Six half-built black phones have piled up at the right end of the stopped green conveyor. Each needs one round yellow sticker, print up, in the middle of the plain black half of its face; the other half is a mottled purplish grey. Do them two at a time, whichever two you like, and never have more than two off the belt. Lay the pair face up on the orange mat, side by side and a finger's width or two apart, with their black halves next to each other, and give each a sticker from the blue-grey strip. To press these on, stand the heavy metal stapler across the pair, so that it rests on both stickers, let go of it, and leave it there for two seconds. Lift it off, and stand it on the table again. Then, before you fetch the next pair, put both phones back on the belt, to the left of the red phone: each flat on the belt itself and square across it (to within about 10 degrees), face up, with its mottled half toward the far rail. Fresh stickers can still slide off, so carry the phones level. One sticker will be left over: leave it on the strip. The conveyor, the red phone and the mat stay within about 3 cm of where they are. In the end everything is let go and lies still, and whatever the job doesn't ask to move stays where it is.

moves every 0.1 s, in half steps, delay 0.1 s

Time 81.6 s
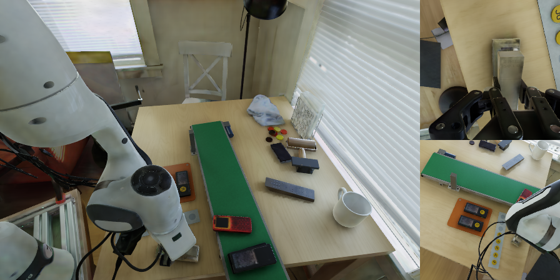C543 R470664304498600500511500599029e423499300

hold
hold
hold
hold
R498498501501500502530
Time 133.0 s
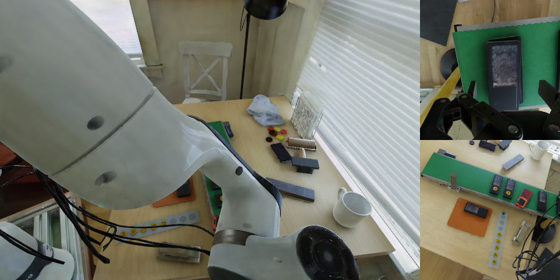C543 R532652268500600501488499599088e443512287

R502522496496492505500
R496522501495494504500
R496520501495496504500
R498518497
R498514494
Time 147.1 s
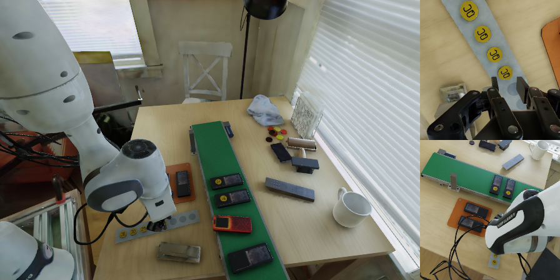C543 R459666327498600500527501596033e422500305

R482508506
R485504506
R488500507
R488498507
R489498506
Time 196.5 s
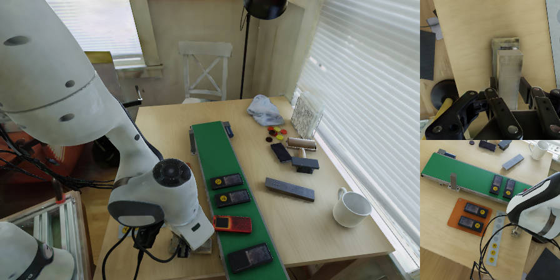C543 R480664310499600501505499600048e427501300

R495504496498500501510
R495506496
R498506497
R499504498
R502504499
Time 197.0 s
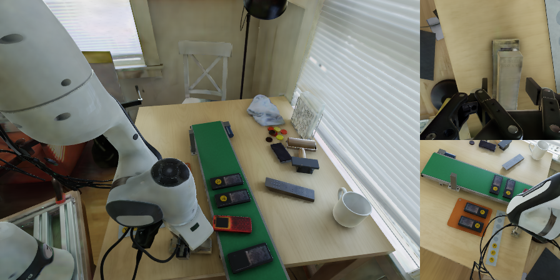C543 R479664309499600501505499600059e426501300

R500504500
R500504500
R500504500
R502492499
R502480499
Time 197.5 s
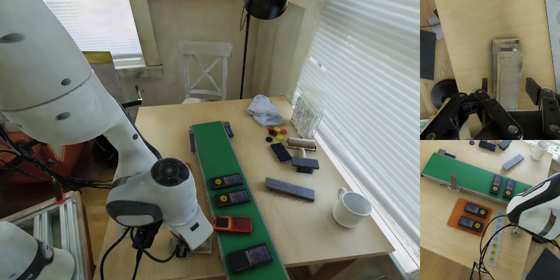C543 R479664309499600500505500600059e425500300

R500462500
R501442504
R498440514501490502500
R495446521503478500500
R488462534503464500530
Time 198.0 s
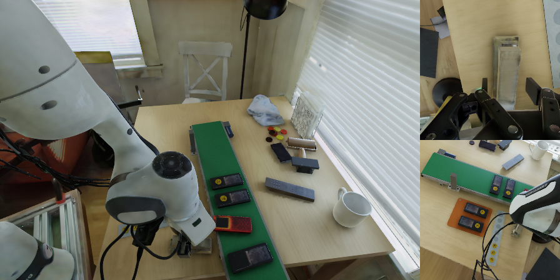C543 R480658310498600499500501600059e421498299

R485476544503454500530
R483486555501446502528
R483490565500442500517
R485492571500440500508
R488492574501440502500
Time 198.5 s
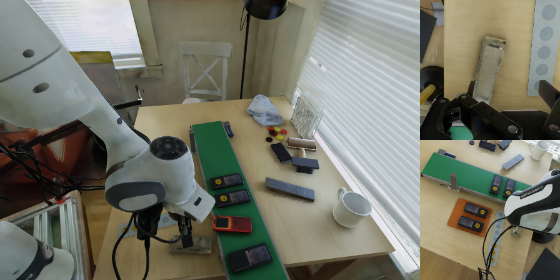C543 R477656319498600499471501596089e418497299

R493492575501440502500
R495492574501440502500
R498494574500440500500
R498496574500440500500
R498500574500440500500
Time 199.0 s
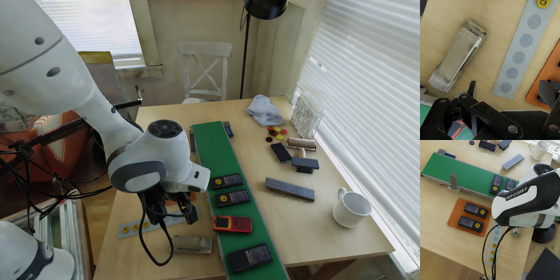C543 R475655332499600499439500579089e417497302

R498502574500440503500
R498504574500440503500
R499506576498438501500
R499506576498438501500
R497506577498440501500
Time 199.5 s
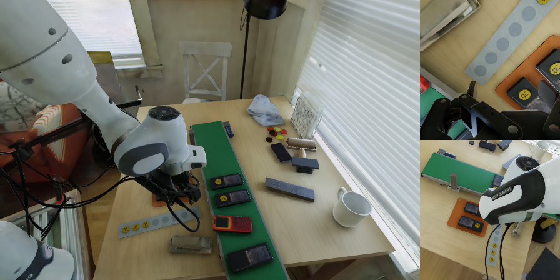C543 R473654345500600499415501552089e417498305

R497506577500440503500
R498506578500440503500
R498506578500440503500
R497506580500440500500
R497518577500438500500
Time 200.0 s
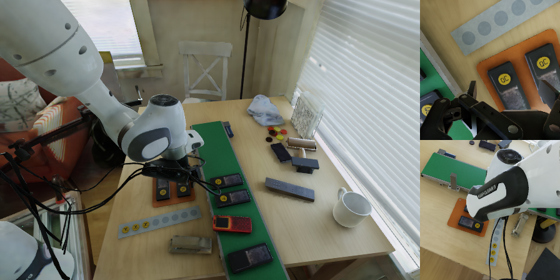C543 R472654358500600498402501519089e419500309

R498530571500438503500
R500546557500446503500
R503554545500454503500
R505554534500464503500
R507548527503476500500
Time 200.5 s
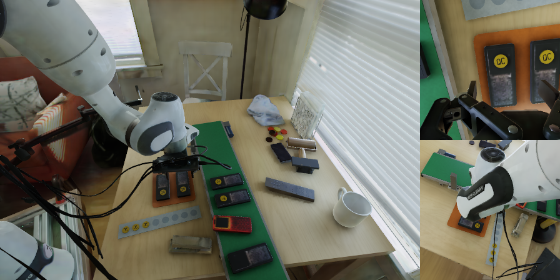C543 R470660366500600497401499489089e423504314

R509542526504486499500
R508536521504490499500
R509530518504494499500
R510524513504494499500
R509522508503494498500
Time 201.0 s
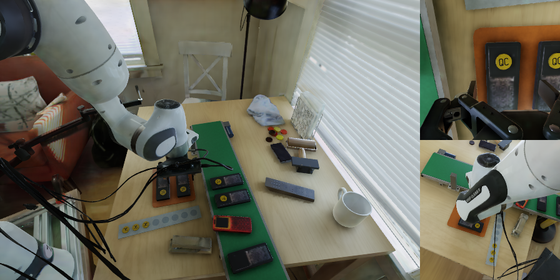C543 R470666367499600497401499485089e427507317

R510520503503494498500
R510516503503496498500
R509512506
R509508508
R507506510503496498500
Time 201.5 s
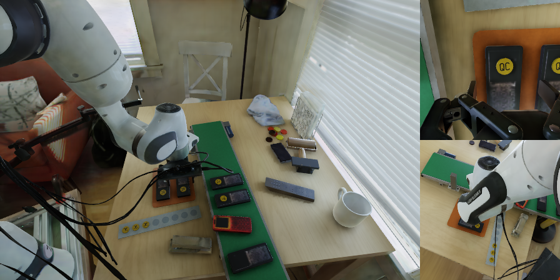C543 R470668366499600497401499485089e428509318

R508506511503496498500
R507506510
R505506506
R505504504
R504502502
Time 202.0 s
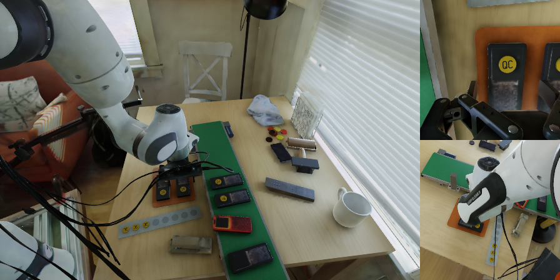C543 R471668367500600498401500483089e429509319

hold
hold
hold
hold
hold
R497498500500500500460
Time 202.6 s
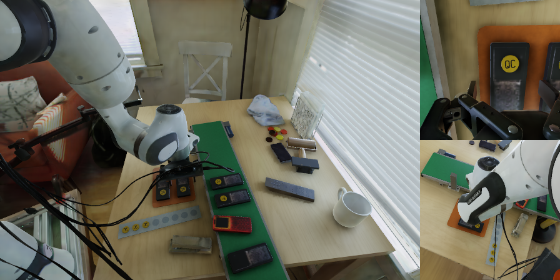C543 R471669367500600498401500483089e429510319

R497498500500500500460
R497498500500500500460
R499498498500500500460
R499498498500500500466
R499498498500500500476
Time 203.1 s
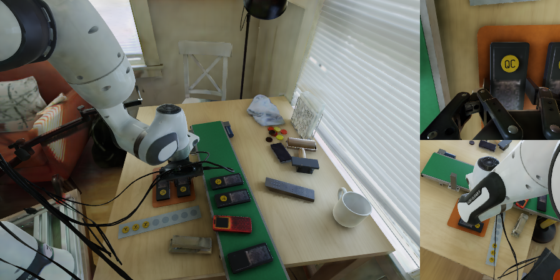C543 R471669367500600498402500483050e429509319

R499498498500500500480
R499498498500500500480
R499498498500500500480
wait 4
R499486498
R499474498
R499454498
R496438498
R498422497500512503490
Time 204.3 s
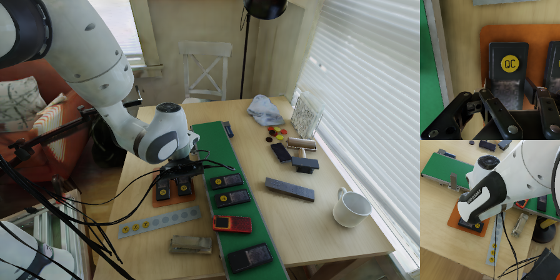C543 R472665368501600498402501482050e427508317

R500412497500522503490
R510414500501538504490
R517420503501548504490
R525442507501556504490
R532462513501558504490
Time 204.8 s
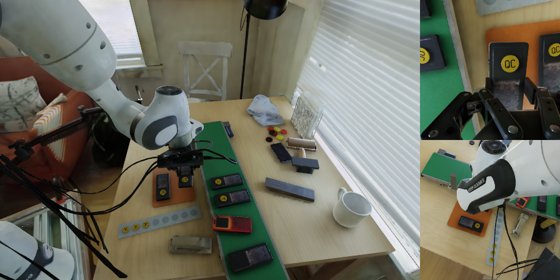C543 R476652368502600499400502500050e422502312

R540482517501560504490
R546494518499560506490
R548500522499560506490
R550506528499560506490
R550510530499560506490
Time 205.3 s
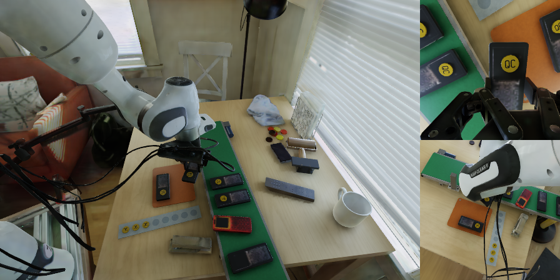C543 R484648369502600499405502532050e422502312

R548512532500560507490
R548512532500560507490
R550512530500560507490
R551512532499560506490
R551512532499560506490
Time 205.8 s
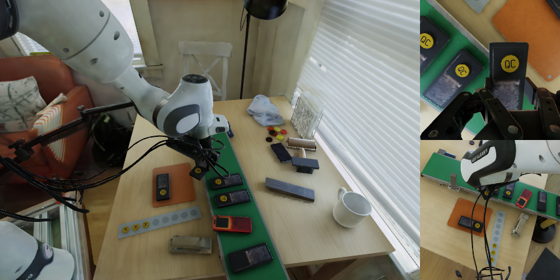C543 R494648372501600499421502562050e426506315

R549512533499560506490
R549512533500560507490
R551514532500560507490
R551514532500560507490
R547514530499560506490
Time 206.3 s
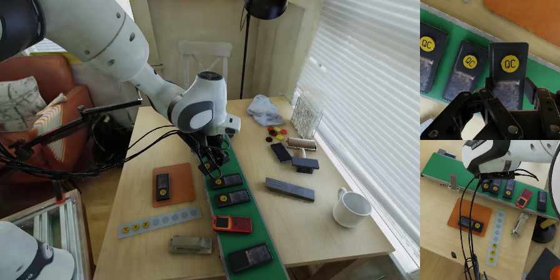C543 R503648375501600499446501584050e429510319

R543514531499560506490
R533524528501556504490
R523534525502552506490
R511544519500536507490
R505546516500524507490
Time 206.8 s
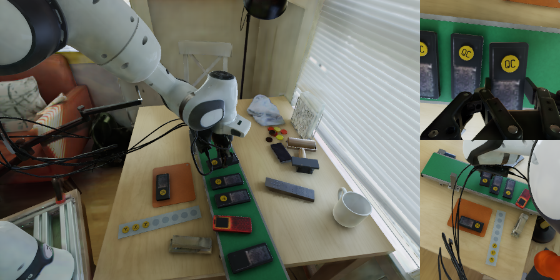C543 R510650377501600500473501596050e432514323

R502542516499516506490
R500536517501512504490
R496530518502510503490
R492528516502508503490
R489526516502508503490
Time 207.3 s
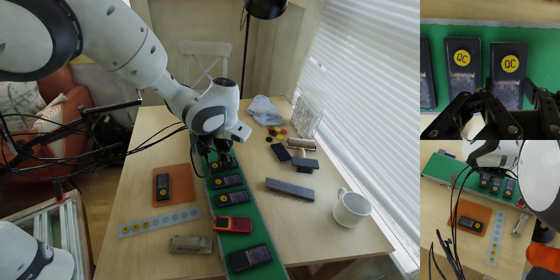C543 R509655377499600498476501597050e434516325

R489524516502508503490
R491520514504510502490
R492516513504510502490
R492514513504510502490
R491514512502508503490
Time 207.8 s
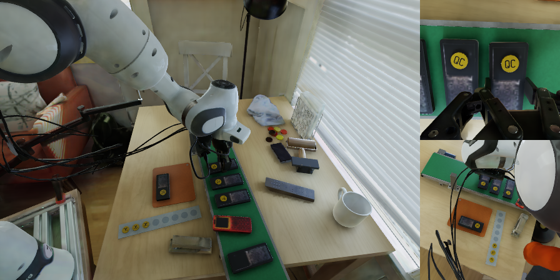C543 R509656377499600499476501597050e434517325

R491514512502508503490
R493512510501506502490
R498508507
R501504504
R504500502
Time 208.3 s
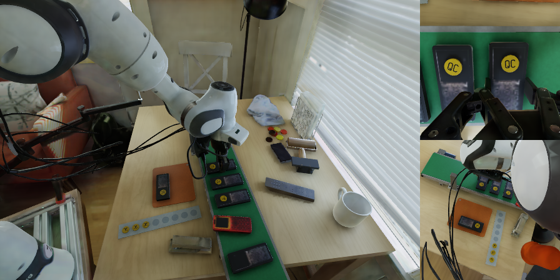C543 R507658379498600499479500598050e434518326

R506498501
R506498501
hold
hold
hold
